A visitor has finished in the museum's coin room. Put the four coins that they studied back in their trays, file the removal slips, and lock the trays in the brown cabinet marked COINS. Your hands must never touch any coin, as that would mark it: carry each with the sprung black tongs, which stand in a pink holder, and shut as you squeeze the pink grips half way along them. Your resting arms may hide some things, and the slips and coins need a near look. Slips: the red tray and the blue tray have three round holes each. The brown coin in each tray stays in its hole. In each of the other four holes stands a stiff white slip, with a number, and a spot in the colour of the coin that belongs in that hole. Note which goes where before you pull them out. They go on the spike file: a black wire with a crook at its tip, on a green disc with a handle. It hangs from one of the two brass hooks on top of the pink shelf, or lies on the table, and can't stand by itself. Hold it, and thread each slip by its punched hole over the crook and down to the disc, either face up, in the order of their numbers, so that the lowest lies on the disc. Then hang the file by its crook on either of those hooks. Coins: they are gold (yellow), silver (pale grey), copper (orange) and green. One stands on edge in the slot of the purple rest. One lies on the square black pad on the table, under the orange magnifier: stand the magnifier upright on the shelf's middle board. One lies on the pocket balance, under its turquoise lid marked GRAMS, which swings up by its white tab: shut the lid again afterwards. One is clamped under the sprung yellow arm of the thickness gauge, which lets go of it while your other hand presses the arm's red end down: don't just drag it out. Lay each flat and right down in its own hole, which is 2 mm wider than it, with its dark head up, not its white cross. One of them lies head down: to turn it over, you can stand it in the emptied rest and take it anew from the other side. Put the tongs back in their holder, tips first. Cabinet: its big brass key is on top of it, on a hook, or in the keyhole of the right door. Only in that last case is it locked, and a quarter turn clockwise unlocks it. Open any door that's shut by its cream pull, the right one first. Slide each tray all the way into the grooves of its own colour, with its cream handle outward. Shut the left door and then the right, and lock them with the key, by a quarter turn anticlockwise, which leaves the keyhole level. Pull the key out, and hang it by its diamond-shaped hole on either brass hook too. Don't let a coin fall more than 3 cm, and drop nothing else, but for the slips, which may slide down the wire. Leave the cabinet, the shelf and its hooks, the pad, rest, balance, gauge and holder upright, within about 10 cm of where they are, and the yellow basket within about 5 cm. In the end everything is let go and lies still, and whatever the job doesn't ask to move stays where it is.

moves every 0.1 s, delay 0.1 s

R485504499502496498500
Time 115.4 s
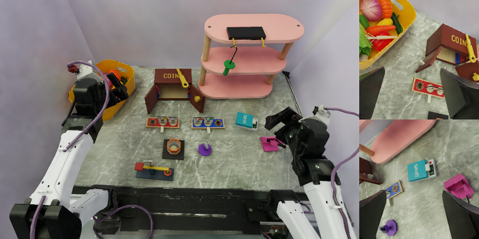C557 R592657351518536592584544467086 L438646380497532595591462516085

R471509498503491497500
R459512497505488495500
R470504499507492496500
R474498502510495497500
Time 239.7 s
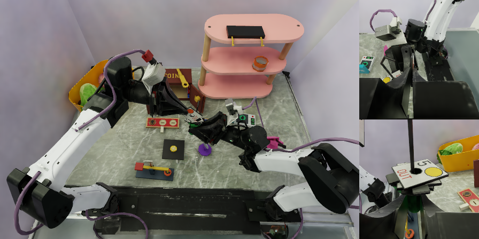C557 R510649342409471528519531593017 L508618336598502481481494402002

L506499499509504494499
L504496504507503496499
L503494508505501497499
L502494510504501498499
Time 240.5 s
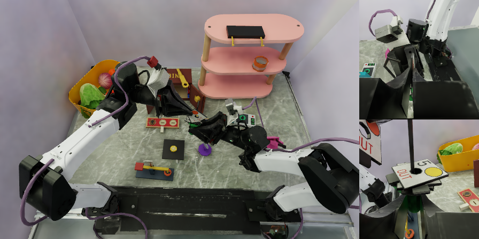C557 R510649342409471528519531593017 L511623339597499476476498403002

L500483508505499498499
L499483505505499498499
L498483503505499498499
L497484502505499498499
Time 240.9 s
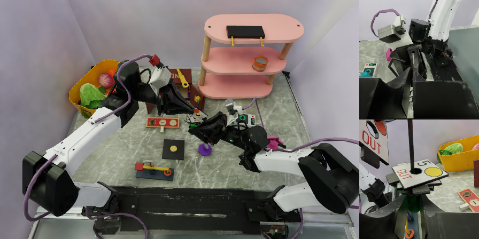C557 R510649342409471528519531593017 L512622340597499476476498403002

L497484502505499498499
L497484502505499498499
L497486502504499498499
L498491502
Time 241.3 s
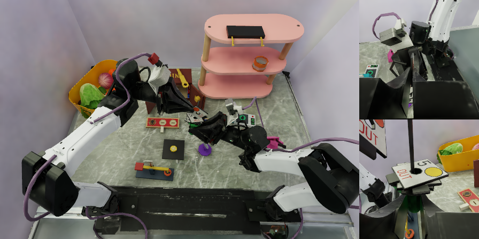C557 R510649342409471528519531593017 L512620340597498476476501403002

L499496501
L499498500
hold
hold
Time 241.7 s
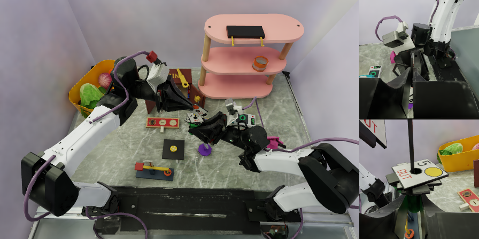C557 R510649342409471528519531593017 L512619341597498477477503403002

hold
hold
hold
L500498502
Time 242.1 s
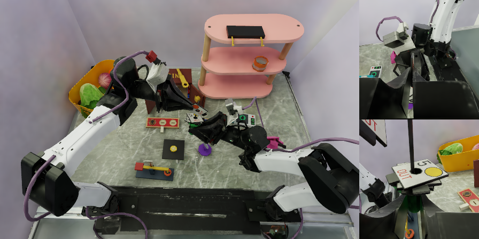C557 R510649342409471528519531593017 L512619341597498477477503403002

L501496504501499500499
L501495506
L502496508
L502500510
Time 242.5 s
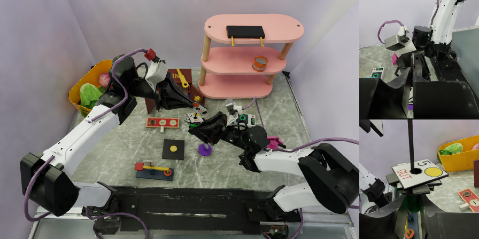C557 R510649342409471528519531593017 L511616341597497477477505403002

L503503511
L503505511496500502499
L503505511495499502499
L503505510496499501499
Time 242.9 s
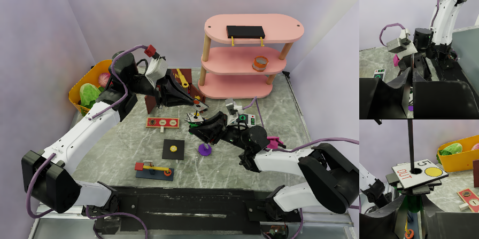C557 R510649343409471529520532593017 L512614342597497475475506403002

R499500498 L502506510496498501499
R499500498 L502506509497497501499
R499500498 L502506509497497501499
R499500498 L502506509498498501499
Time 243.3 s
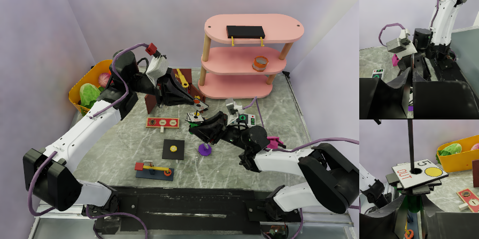C557 R510649343409471529520532593017 L512614342597497475475504403002

L502505509498498501499
L502505508498498501499
L501505507498497501499
R500499498 L500504505499497501499
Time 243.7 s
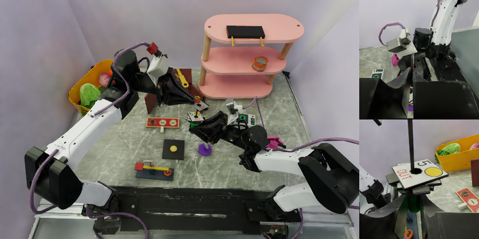C557 R510649343409472531521532592017 L512615343597497474474503403002

R500499498 L500502504
R500499498 L500501504
R500498498 L500500504
R500498498 L500499503
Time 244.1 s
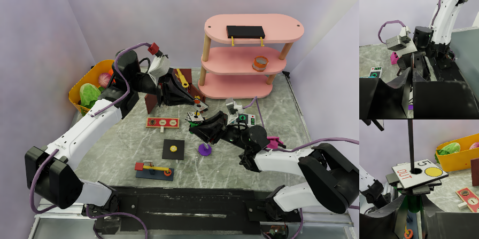C557 R510649343409472531521533592017 L512616344597498475475501403002

R500498498 L500498503
R500498498 L500498502
R500498498 L500497502
R499498498 L500497502
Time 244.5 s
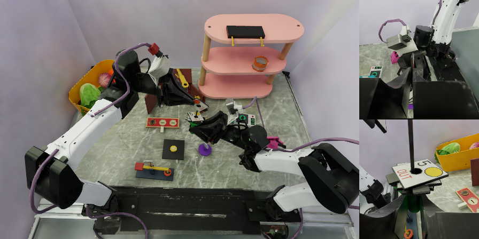C557 R510649343409472531521533592017 L512617344597498476476501403002

R500498498 L500497502
R499498498 L500497502
R500499498 L500498502
R500498498 L500497501
R500498498 L500498505501500498499
L500499503499504498499
R500500503 L501499501495506499499
R500502502 L501500502492505500499
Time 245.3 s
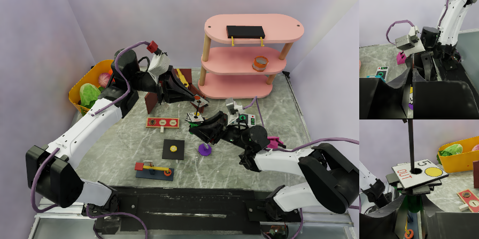C557 R510648343409471529520531593017 L513615347598497479479502402002

R500502500 L501499502489504502499
R500502499 L501498502487503502499
R500503499 L500499502486502503499
R499503497 L500500502484501503499
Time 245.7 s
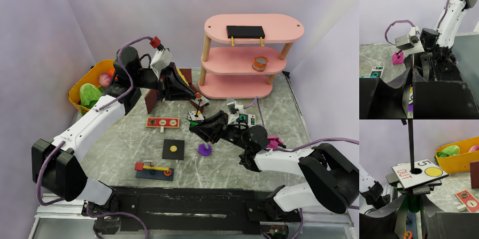C557 R510648344410470531521531593017 L514615349597496478478493403002

R499503497 L500502503483501503499
R499503497 L500503503482501504499
R499503497 L499506503481501504499
R499503497 L499508504480500504499
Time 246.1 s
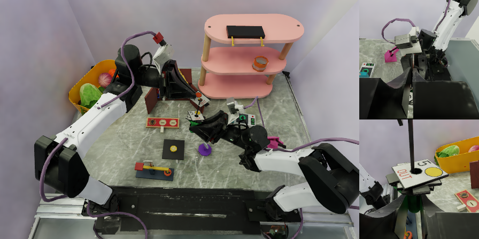C557 R510648344410470531521531593017 L514616350598496478478479405002

R499503497 L499509504479500504499
R499502497 L500510504479500504499
R500500498 L500510504479500504499
L500509504479499504499
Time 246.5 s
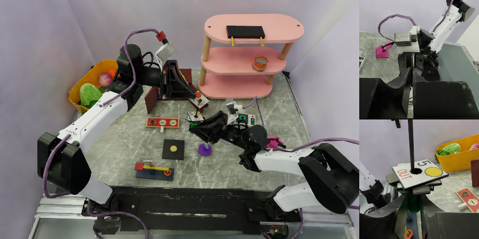C557 R510649343409472530520532593017 L514618351598497479480463409002

L500508503478499504499
L500508503478499505499
L500507502482500504499
L500506501487500503499
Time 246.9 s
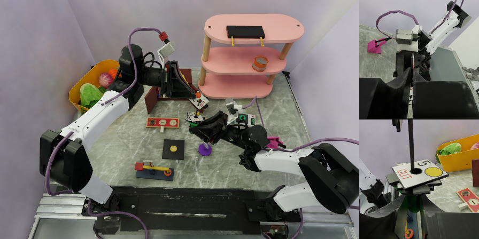C557 R510649343409472530520532593017 L514619352598497481482450415002

L500505500490500502499
L500505500492500502499
L500505500493500502499
L500505500494500502499
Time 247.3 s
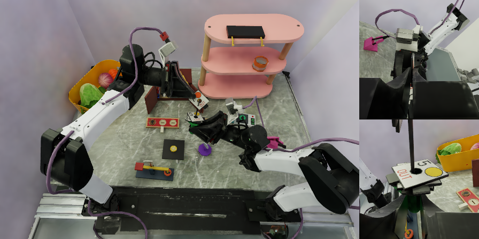C557 R510649343409472530520532593017 L514619352598498482483447417002

L500505500495501502499
L500504499496501501499
L500502498
L500502498
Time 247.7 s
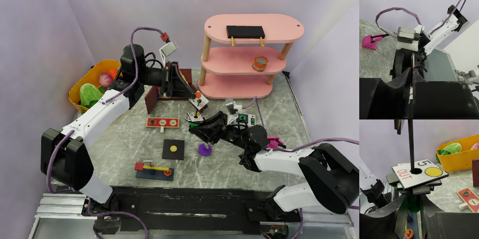C557 R510649343409472529520532593017 L514620353598498482484443419002

L500502498
L500502498
L500502498
L500502498
L500502498
L500502498
L500501498
L500502499
L500502499500501500517
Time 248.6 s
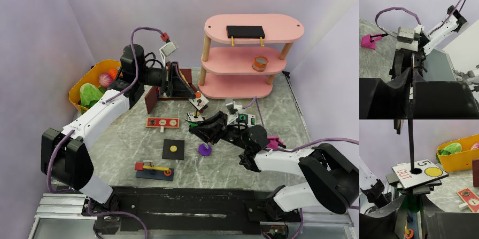C557 R510649343409472529520532593017 L514620353598498482484442420002

L500502499500501500517
L500501499500500500515
R501501505 L499501496
R501502506497503500490 L499501495
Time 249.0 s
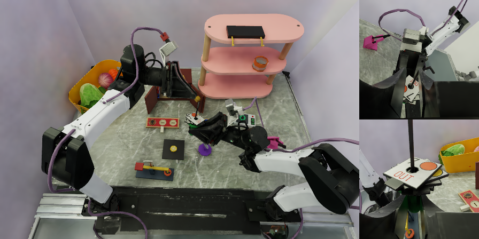C557 R510648341408470526517529594017 L514620354599498483485443419018

R501502506497503500490 L499500495
R501502506497503500490 L499498495
R501502506497503500490 L485494500
R501503505498502500490 L472491505500501501500
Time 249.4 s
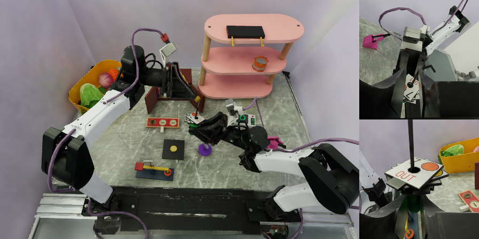C557 R510648342409470527519529594017 L514621354599498483485443419018

R501503504 L473491504
R500503502 L469497500501495505500
R499503501 L469501494503490509500
R510502512498506499490 L468504491504486511500
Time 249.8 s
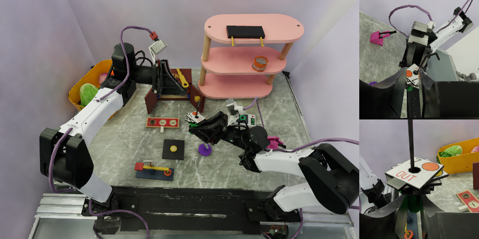C557 R510648342409470529520530594017 L505623358599502489492440420018

R520501523499512498490 L467505491505483512500
R525500528499514497490 L474508492504485511500
R530496533501517497490 L476512494503485511500
R531496533502518497490 L476515496502484512500
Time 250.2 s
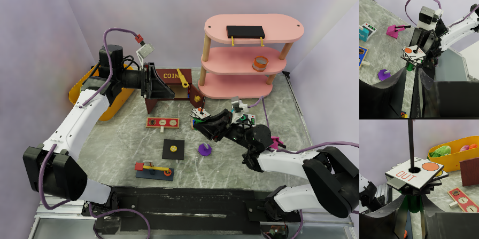C557 R517647348413471539530531590017 L496625357599511506511445417018

R528499531501517496490 L477515497501485511500
R529500533501518496490 L476517495501484511500
R530501534501518495490 L475519496501484512500
R529500533501517496490 L476518497501485511500
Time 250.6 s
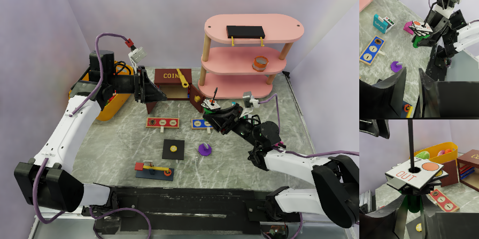C557 R526647357420473554547530583017 L488629358595521523530449420018

R530497534502518496490 L475517497501484511500
R530493535503519496490 L474517497501484511500
R528490533504517496490 L476517497501485511500
R530485535505518496490 L475516498501484511500
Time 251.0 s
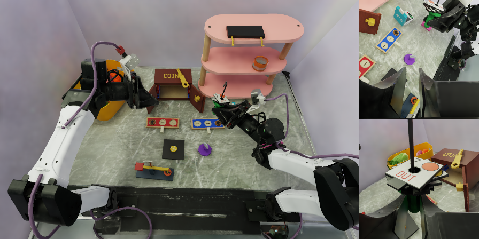C557 R536649366431478569562530572017 L481633358588529538548454425018

R532481537506519496490 L474516499501484511500
R529480535506518497490 L475517499501485511500
R531481536506518497490 L474516499501484511500
R532482537505519496490 L473516499502484512500
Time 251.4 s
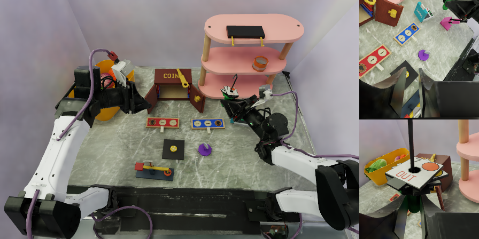C557 R545648375443479579575527561017 L474638358578537551563461433018

R530484536505517496490 L475515498501484511500
R531486538504518496490 L473515499502484511500
R532489539503519495490 L472516499502483511500
R530488537503518496490 L473515500501484510500
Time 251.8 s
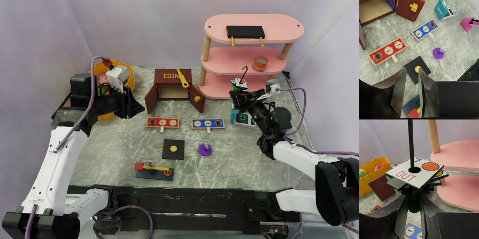C557 R555646383457479588585525547017 L466643358565543563576469443018

R532486537504519496490 L472514501502483511500
R533486538504519495490 L471513501502483512500
R532486536504518495490 L473513501502484511500
R533485538504518495490 L472513501503483511500
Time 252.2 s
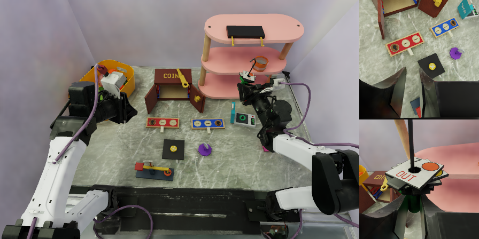C557 R564645393473480594593522531017 L458648357549548573587478456018

R533485538504518495490 L472512502503483511500
R530485536504517496490 L473510502503484511500
R523487535504513496490 L472507504505483511500
R516487532504509497490 L474506505505484511500
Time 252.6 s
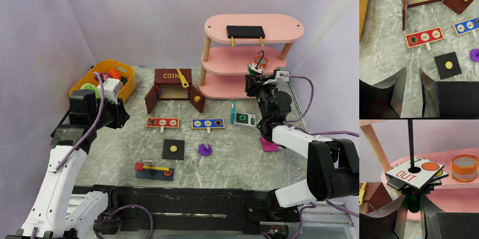C557 R572644402489480597597519515017 L450653357531552579595488471018

R510487529504506497490 L477505505505485510500
R507486523504503498490 L482500506505488507500
R504486519504502498490 L489495506506492504500
R503486517504501498490 L494493506505496502500
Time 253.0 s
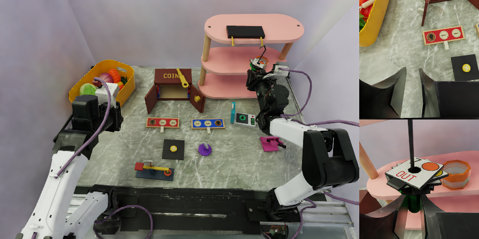C557 R575644408493480598598518511017 L444657357517554583598497482018

R502487517504500498490 L499491505505498501500
R501488517503500498490 L501491506505500500500
R501488516503500498490 L502491505505500500500
R500487516503500498490 L502492505504500499500
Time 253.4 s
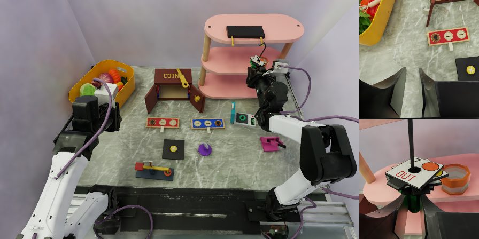C557 R575644411494480598598518510017 L443656357515553584599498484018

R500488515503499498490 L502493504504500499500
R501490512503499498490 L502495503
R501491509503499498490 L502497502
R501490507503499498490
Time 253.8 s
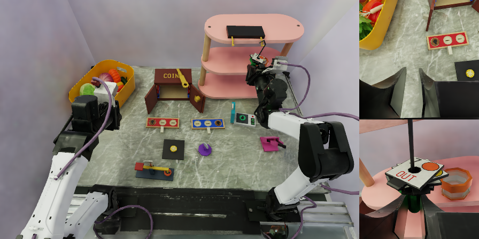C557 R575643413494480598598518510017 L444654358516549585599498483018

R500489507503499498490
R499489507503499498490
R500489507503499498490 L500502499
R500490505503499498490
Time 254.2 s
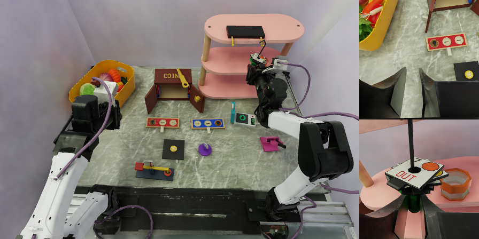C557 R576642414494478597598518509017 L444654358516549586599498483018

R500495503
R498498501
R497499500
R497499500
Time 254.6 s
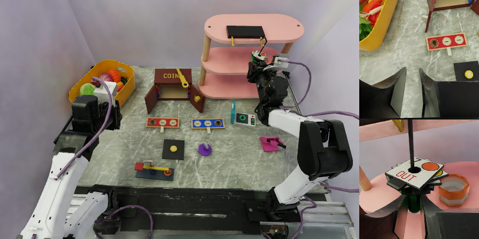C557 R576641415494478597598516510017 L444654358516549586599498483018

R498498499
R499498499
R499498500
hold
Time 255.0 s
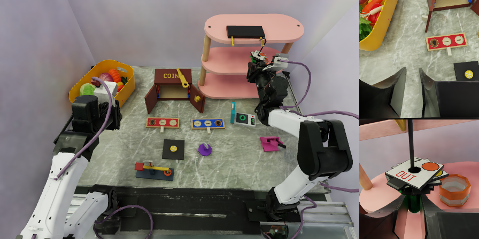C557 R576641415493477597598516510017 L444654358516549586599498483018

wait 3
R500502500
R500505500
R501509500
R501511500501500500490
R501510500
R502512498
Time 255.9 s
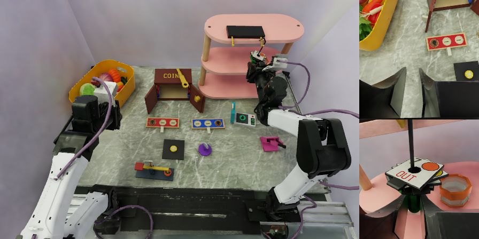C557 R576642416493476597598516511017 L444654358516549586599498483018

R502513497
R503516497
R503518497
R503520496
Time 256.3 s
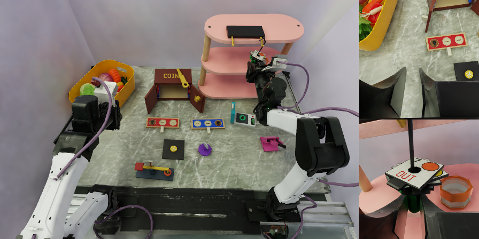C557 R575642417493474596598516511017 L444654358516549586599498483018

R504520496
R504518495
R504516496
R504516496
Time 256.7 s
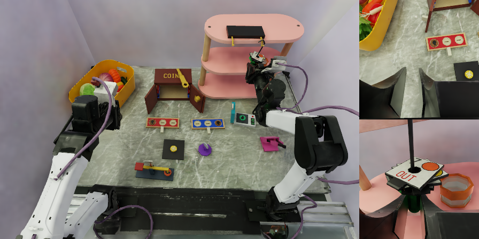C557 R576644417493474596598516511017 L444654358516549586599498483018

R504515496
R504515496
R504515496
R503514496
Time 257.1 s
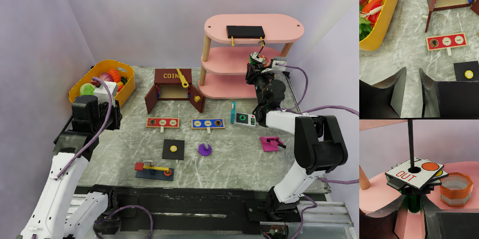C557 R576645416493475597598516511017 L444654358516549586599498483018

R501508498
R500503499
hold
hold
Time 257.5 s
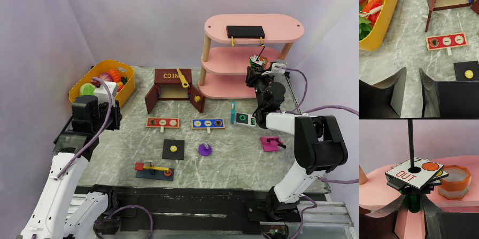C557 R577647415493476597598516511017 L444654358516549585599498483018

R500500500500500500528
R500500500500500500528
R500500500500500500525
hold
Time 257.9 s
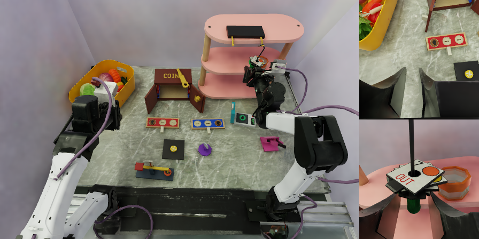C557 R577647415493475597598516511044 L444655358516550585599498483018

R500503500
R500503500
R500503500
R501505491
R502507482
R504510469
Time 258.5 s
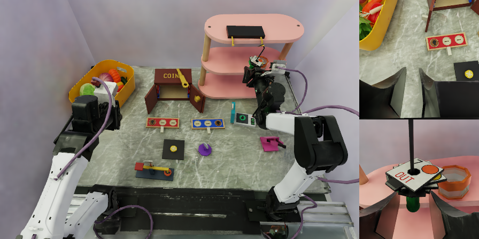C557 R577651414493479598598516510044 L444655358516550585599498483018

R506500460501500500500
R506487456504500500500
R511486459499499499500
R515494463493499497500
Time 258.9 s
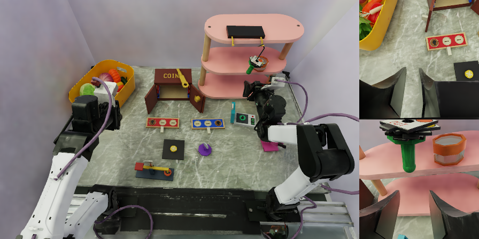C557 R578656401493484598598515510044 L444655358516550585599498483018

R518508469484499495504
R517523472477498493500
R515535474471497492505
R515544473468497492500
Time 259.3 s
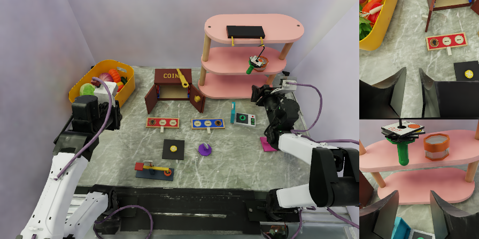C557 R584655393493495600599513508048 L444655358516550585599498483018

R515546472467497492500
R514540472468497492500
R514533472470497492505
R515525473472497493505
